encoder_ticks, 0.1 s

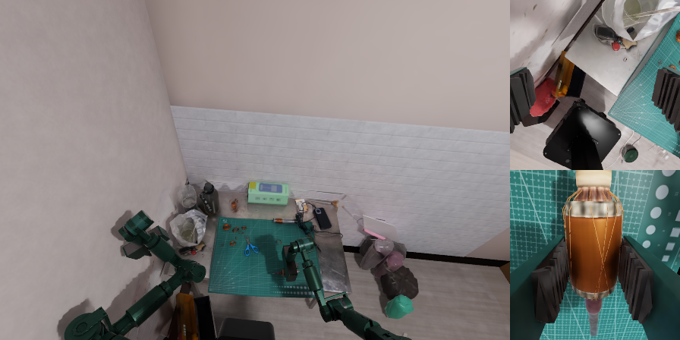R joints -60 95 86 -73 -2 103 101, 456 -177 64, 2 -2 -100, -98 -18 -1, 32. L joints 13 107 -117 -111 71 143 12, 395 436 343, 30 -2 -95, 61 -77 21, 80. Camera -62 -4 1364, 70 3 -72, 9 -100 4
1370,3128,3025,1214,2021,3223,3196,32,2200,3269,713,782,2851,3676,2187,80

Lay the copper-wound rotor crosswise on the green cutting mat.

1354,3121,3041,1243,2033,3184,3194,0,2200,3269,713,782,2851,3676,2187,80
